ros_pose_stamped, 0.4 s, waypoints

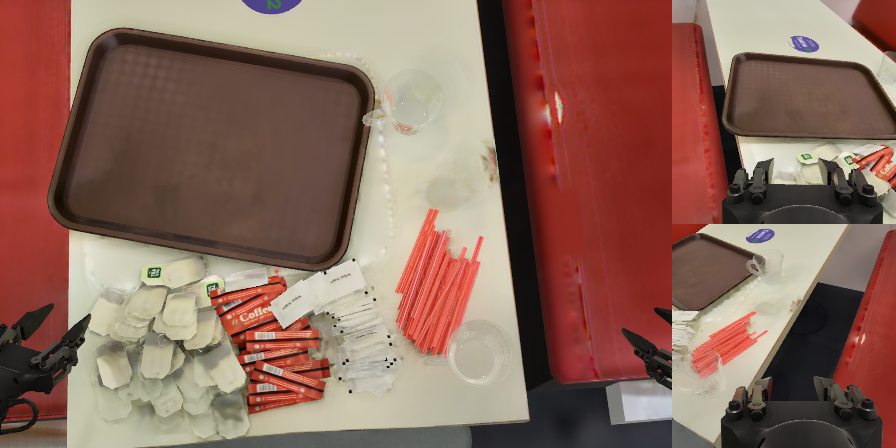R 332 -381 158, 53 45 -72, 57 -81 -9, 50. L 292 303 143, 72 -27 -64, -20 -96 18, 52. Camera 115 -34 1260, 27 2 -96, 8 -100 0
right_pose: {position: {x: 0.3320, y: -0.3814, z: 0.1584}, orientation: {x: -0.890, y: -0.265, z: -0.340, w: 0.149}}
right_gripper: {position: 0.0500}
left_pose: {position: {x: 0.2923, y: 0.3030, z: 0.1427}, orientation: {x: 0.904, y: -0.057, z: 0.406, w: 0.123}}
left_gripper: {position: 0.0521}

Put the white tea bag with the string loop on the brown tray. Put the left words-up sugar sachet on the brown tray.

right_pose: {position: {x: 0.3347, y: -0.2727, z: 0.1356}, orientation: {x: -0.855, y: -0.431, z: -0.168, w: 0.234}}
right_gripper: {position: 0.0495}
left_pose: {position: {x: 0.2839, y: 0.2758, z: 0.1306}, orientation: {x: 0.940, y: -0.029, z: 0.309, w: 0.144}}
left_gripper: {position: 0.0512}
